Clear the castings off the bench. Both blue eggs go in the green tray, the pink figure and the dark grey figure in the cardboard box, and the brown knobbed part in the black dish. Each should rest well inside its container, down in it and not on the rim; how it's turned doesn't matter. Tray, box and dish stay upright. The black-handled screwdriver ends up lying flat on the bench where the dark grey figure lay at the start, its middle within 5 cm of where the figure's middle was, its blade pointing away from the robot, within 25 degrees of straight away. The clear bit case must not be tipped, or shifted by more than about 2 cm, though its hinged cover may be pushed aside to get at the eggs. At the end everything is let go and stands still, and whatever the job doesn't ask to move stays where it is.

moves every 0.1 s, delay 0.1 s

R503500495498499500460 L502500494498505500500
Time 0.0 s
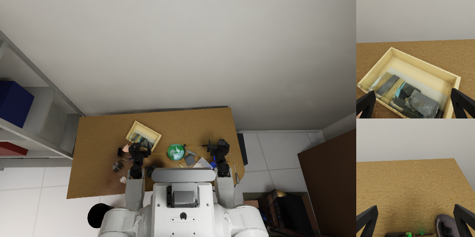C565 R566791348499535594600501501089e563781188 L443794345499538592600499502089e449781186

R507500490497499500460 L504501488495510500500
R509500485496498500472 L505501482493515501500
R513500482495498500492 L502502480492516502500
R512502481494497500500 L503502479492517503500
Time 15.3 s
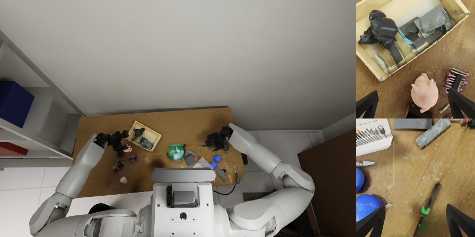C565 R561812340465591479447499585071e646737269 L414804346543588521546499411083e361740231

R520502478501487498500 L495505487500498500500
R518503481501490498500 L497504489500498499500
R511503488500494498500 L499502493
R508504488499496499500e503500492 L500502495
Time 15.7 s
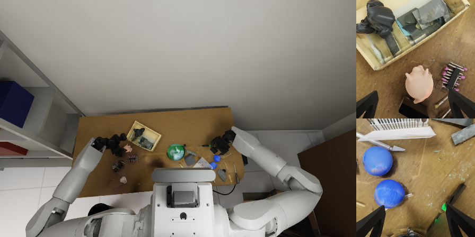C565 R568812334470592476436499577071e649733266 L412805342542588523549499413083e360738227

R508503489500496499500 L501502497500499500500
R507504486499496499500 L500502497
R507503489499496499500 L500502496
R507503491500497499500 L500502497
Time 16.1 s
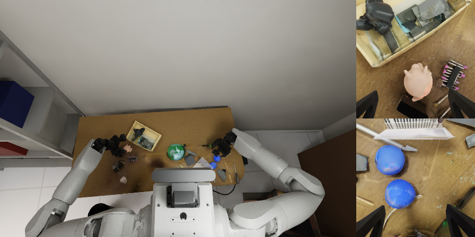C565 R570813331472593475432500573071e650732264 L411806341542588523550499413083e360738226

R506503491500497500500 L501501498501499499500
R506503490 L500501498
R507503491500498499500 L501502497
R505502494 L502502497
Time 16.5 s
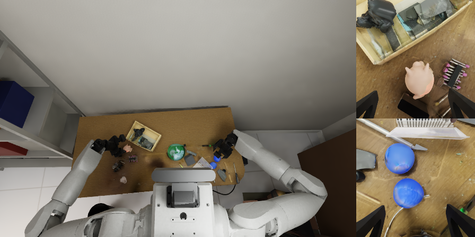C565 R572813329474593474430500571071e651731263 L410807341541588524551500414083e360738225

R502502495 L502500499
R500502497
R500502497
R500502497
R500502497
R500501497
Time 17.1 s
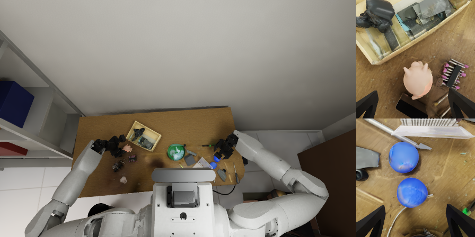C565 R572814328474593474429500571071e652730262 L411807341542587524551500414083e360738224

hold
hold
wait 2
R500512497 L505513499
R501524494 L510526499
